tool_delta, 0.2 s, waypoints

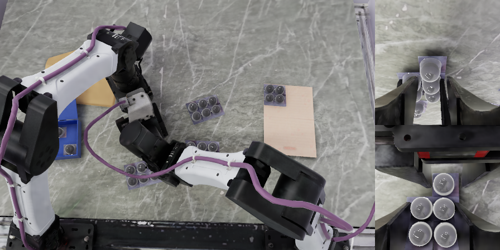R -116 800 280, -38 51 77, 89 0 45, 50. L -120 787 320, 1 100 1, 89 -2 46, 33. Camera 833, 1 94 33, 100 -1 0

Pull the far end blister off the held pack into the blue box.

R500500500500500500495 L499497514503499500499
